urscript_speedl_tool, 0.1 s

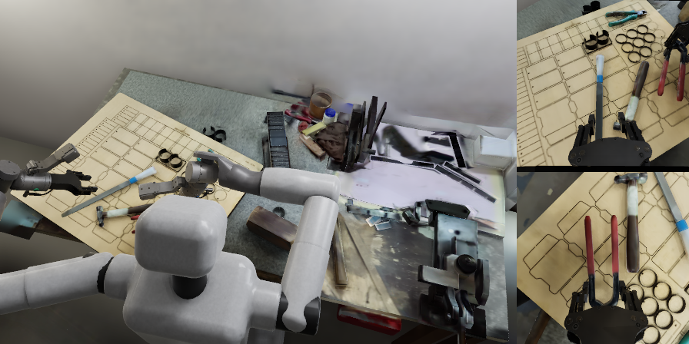R -268 1117 557, -47 88 -6, -20 -4 98, 53. L -522 1056 638, 54 75 39, 59 -1 -81, 43. Camera 1194, 0 84 54, 100 0 0

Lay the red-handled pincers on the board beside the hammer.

speedl(in_tool([-0.005, 0.005, -0.001, 0.00, 0.00, 0.00]), a=5) # right
rq_move(211) # right
speedl(in_tool([0.000, 0.000, 0.000, 0.00, 0.00, 0.00]), a=5) # left
rq_move(102) # left
